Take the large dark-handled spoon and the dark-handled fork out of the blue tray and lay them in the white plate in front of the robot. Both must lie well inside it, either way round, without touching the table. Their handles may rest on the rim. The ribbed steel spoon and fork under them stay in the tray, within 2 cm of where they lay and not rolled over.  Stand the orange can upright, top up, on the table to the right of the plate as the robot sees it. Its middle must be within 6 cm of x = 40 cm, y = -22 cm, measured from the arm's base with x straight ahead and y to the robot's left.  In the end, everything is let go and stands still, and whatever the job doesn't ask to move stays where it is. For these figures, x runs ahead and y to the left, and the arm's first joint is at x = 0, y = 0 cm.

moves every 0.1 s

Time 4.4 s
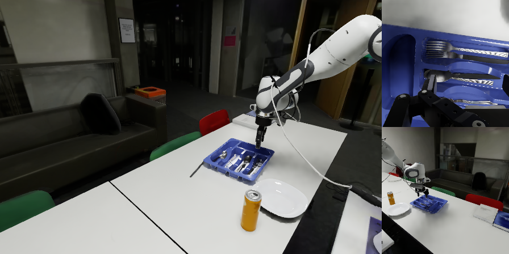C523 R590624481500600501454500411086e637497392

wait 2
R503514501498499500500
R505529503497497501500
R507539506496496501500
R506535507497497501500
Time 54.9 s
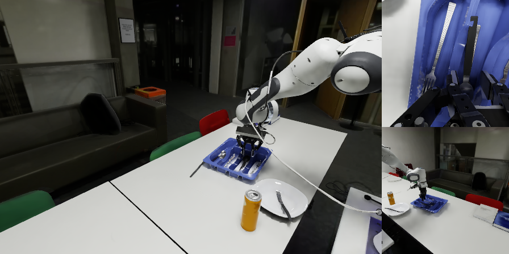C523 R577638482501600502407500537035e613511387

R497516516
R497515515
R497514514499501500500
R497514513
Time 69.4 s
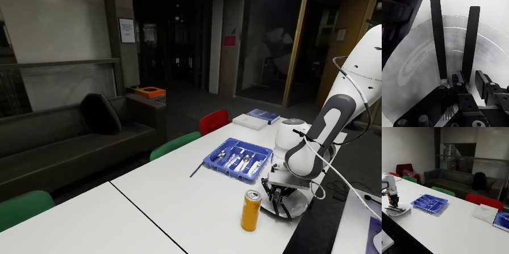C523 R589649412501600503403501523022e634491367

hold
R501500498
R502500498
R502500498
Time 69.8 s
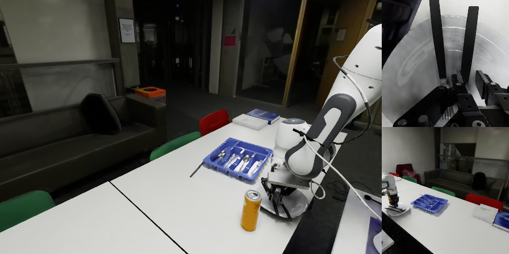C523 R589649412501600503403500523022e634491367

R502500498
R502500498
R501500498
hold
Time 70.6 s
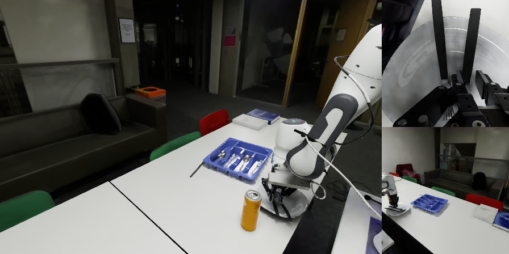C523 R589649412501600503403501523022e635490367

R500479500
R500457500
R498438496498500501540e602479525
R497425491496501503540e622482527
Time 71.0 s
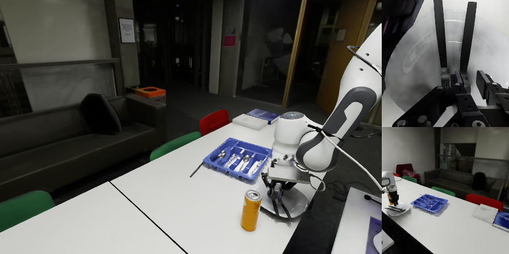C523 R589641413505600506402504521029e646488369

R495416489495502504540e626490522
R493412492496502505540
R486416491497502504540
R481422488498501503535
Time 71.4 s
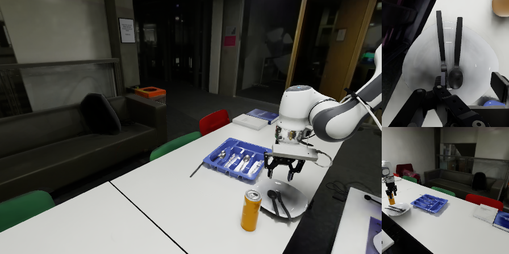C523 R586618409501600501402501522066e676486374

R472445482500501501525
R466467478501500500516
R463485475500500498507
R460497472499501497500
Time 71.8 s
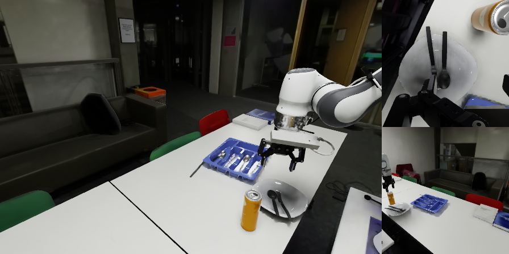C523 R578606403497600501402497522087e682487375

R457502473499501496500
R457504476500501496500
R464505483500501497500
R467505486
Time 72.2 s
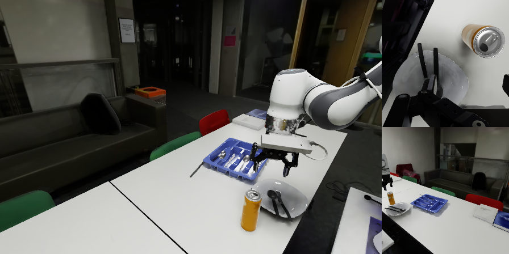C523 R569607395500600500402500522087e673485374

R469505488
R470504489
R471503489
R474504490
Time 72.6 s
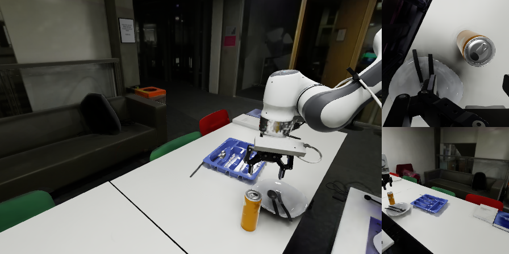C523 R565607392500600500402500522087e668485372

R476504491
R477504491
R478504491
R478504491
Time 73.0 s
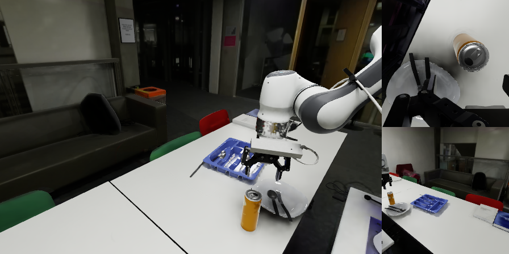C523 R562607391500600500402500522087e665485371

R479504492
R481504493
R483504495
R485504495
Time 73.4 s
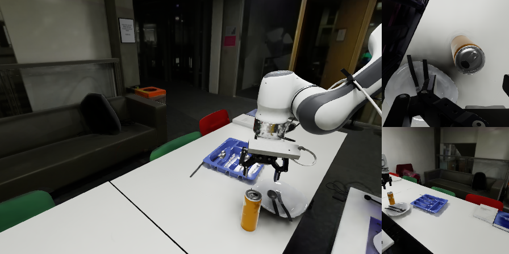C523 R561607390501600501402500522087e663485371

R486504495
R487504495
R487504495
R489504497
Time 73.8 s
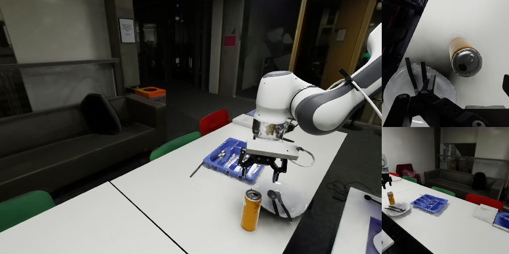C523 R559607389500600500403500523087e662485370

R492503499
R496502501
R499501502
R501499502
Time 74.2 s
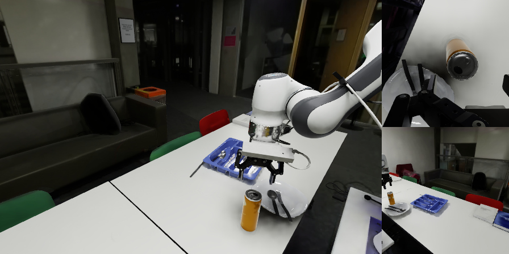C523 R557609388501600501403501524087e658485368

R502498501
R502498501
R502498501
R502498500
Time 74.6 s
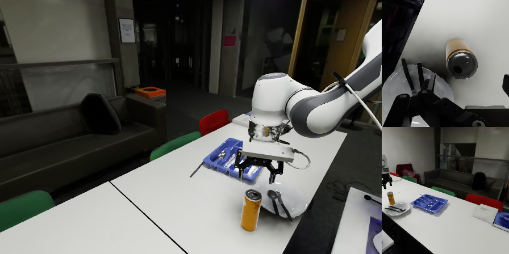C523 R557609389501600501403501523087e658485368

R502498500
R502498499
R502498498
R502499498
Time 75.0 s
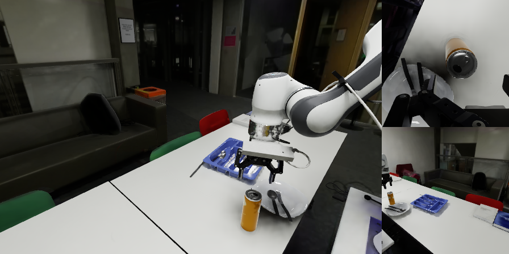C523 R557608389500600501403500523087e658485368

R502500498
R503501498
R503501499
R502501499
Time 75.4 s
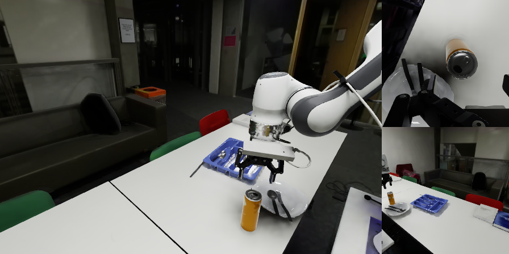C523 R557608389500600500403500523087e659485369

hold
hold
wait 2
R500515500
R500529501
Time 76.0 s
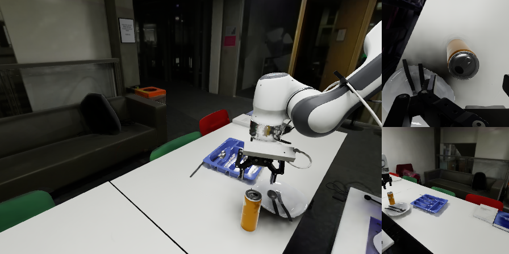C523 R558609388500600500403500523087e658485368

R499540502
R497537504
R496536506
R494532506
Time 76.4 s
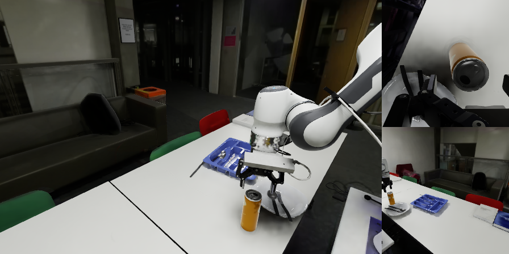C523 R559618388500600499403500523087e653485366

R493529505
R494526505
R494522504
R494519503
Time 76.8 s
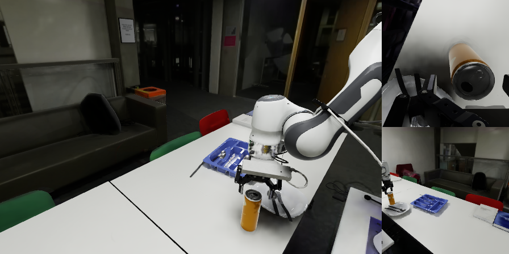C523 R558624388500600499403501523087e647486364

R494517503
R494516503
R494515503
R495515502
